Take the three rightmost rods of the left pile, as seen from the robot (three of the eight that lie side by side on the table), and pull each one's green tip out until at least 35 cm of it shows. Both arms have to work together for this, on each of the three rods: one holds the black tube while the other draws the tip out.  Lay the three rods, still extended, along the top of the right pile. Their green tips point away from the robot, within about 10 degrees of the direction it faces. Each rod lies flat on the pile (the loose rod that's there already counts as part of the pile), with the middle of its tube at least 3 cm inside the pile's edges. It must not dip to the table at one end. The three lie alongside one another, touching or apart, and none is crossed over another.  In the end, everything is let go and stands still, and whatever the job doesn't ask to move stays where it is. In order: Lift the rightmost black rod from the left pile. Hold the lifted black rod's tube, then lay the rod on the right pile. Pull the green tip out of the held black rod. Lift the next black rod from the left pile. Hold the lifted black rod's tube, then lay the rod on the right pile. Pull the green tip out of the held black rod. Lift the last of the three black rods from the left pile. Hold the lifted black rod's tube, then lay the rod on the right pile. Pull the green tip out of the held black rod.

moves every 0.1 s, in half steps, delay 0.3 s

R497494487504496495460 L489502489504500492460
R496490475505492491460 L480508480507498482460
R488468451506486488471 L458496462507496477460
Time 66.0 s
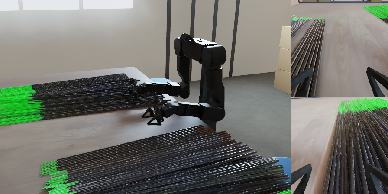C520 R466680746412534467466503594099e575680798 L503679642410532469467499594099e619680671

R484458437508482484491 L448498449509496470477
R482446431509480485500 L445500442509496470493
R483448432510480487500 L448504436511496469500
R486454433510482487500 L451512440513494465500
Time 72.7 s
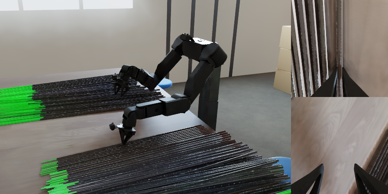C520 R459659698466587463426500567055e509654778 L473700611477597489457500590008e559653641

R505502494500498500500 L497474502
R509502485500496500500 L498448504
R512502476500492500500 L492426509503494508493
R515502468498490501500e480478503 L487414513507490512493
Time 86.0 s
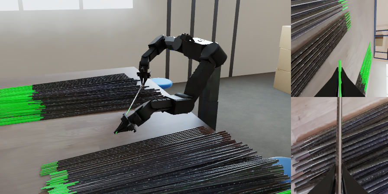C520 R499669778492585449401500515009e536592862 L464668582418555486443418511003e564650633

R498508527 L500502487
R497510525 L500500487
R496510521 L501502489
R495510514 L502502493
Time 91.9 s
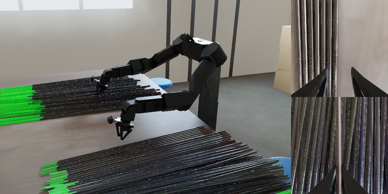C520 R412684770454588486468498595009e501630816 L470688605471595489454496589042e560638625

R486498475 L515536509
R489502476 L513536510499502496500
R489500476 L511532511499504496500
R492492476 L510526513499504496500
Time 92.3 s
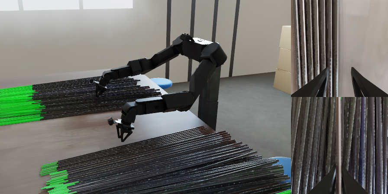C520 R411687770454588486469499595009e500631814 L471691604471595488455498589042e560639625

R493488478 L509522511
R494488476 L507520512
R493488478 L506518511
R494488476 L506518511
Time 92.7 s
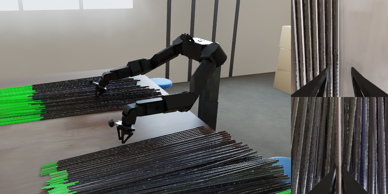C520 R410689770454588486470499595009e500631812 L471693604471595488456498590042e561640625

R495490481 L507518509
R499496488 L506516508
R499498496 L504508505
L500502503
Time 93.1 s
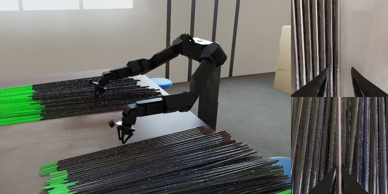C520 R409688768453587485469499595009e499631811 L472694605472595487456499590042e561640626

L498500504
L498500504
L498500504
L498500504
L498500504
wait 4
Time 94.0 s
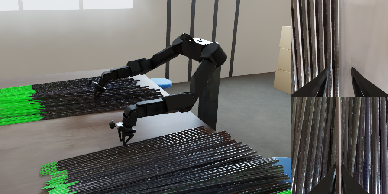C520 R409687767453587485469500595009e499630811 L473695605473595487456500590042e561641626

hold
R503506500
R507512502
R510516503
R514522505
R515524506
R519528508
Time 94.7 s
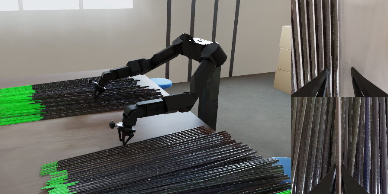C520 R409687767453587485469500595009e499631811 L472696605473595487456500590042e561641626

R519528508
R518524507
R516522508
R517524509
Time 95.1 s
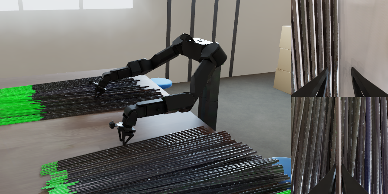C520 R410689767452587485469499595009e499631811 L472696605473595487456500590042e561641626

R519522511
R519524511
R516522511
R516522511
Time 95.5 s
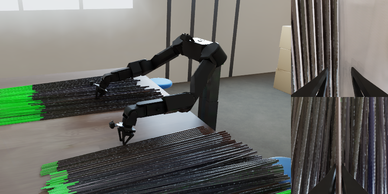C520 R411692767453587485469500595009e500633811 L472696605473595487456500590042e561641626

R500500500500500500492
hold
R499500506
R502502503
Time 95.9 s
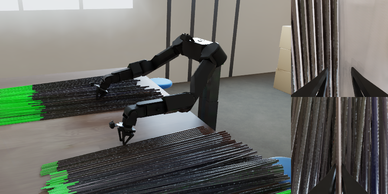C520 R412693767452586485469500595009e501633812 L472696605473595487456500590042e561641626

R502502503
R502502503
R502502503500500500516 L500502500500500500484
R502504503500500500516 L503502500502500499484
R501504504500500500514 L506506501500500497491
R501504504 L507510502
R502504506 L508514504
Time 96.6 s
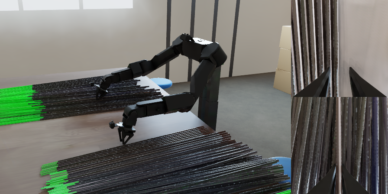C520 R412693766452586484468499595016e501633812 L472696605473595487456500590030e561641626

R501502504 L511516504500500497500
L510514503
L507510502500500497500
L508512501
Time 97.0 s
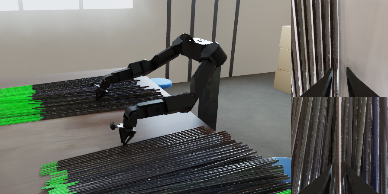C520 R412693766452586484468499595024e501633812 L474698606475596488456500590025e562642626

L508512501
L510514503502500496500
L500500500500500500500
L500500500
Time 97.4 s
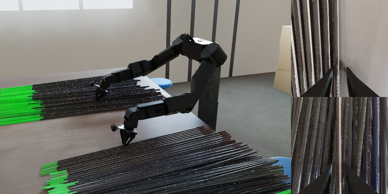C520 R412693766452586484468499595024e501633812 L475700606476596488456500590025e562642626

hold
L503504500
L504504499500500497476
L503504500500500497476
L502502499500500500489
L500500500500500500493
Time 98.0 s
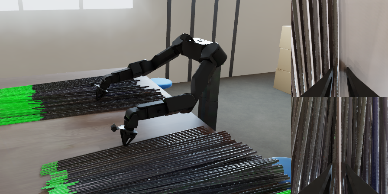C520 R412693766452586484468499595024e501633812 L475700606476596488457500590018e563642626

L502500499502500499493
L502502499502500499493
R500474500 L500478500
R502448499 L498456501
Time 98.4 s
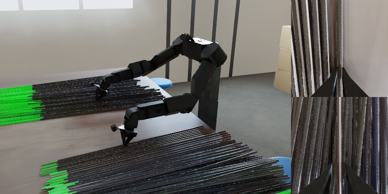C520 R412693766452586484468499595024e501633812 L475700607476596488457500590008e563643626

R510414477500492503500 L495424506504494505493
R518390458498488504500 L489398509509490511493
R524408436496482508500 L488416504509488515493
R527436424495480509500 L488444501511486517493
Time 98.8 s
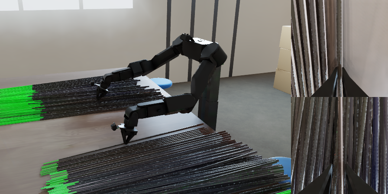C520 R414690766455588485468499595024e501633813 L476697609479597490456500590008e563643626

R536470432498482504500 L493468508513486513493
R524484453500488503500 L499482506509490508493e507494489
R531490448500486500532 L496482508510490510493e509492488
R539494437500482500532 L497478500506490508493
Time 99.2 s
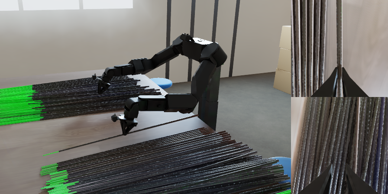C520 R419676756454587480459500591024e501631815 L475686611473596494448491585008e564643625

R546492416498478501520e502522476 L497478500510486513493
R538496432497484500500e502522476 L498484501507490509493
R541500433496484498500 L498486507510490510493
R542496437499484498500 L495480509513488513493
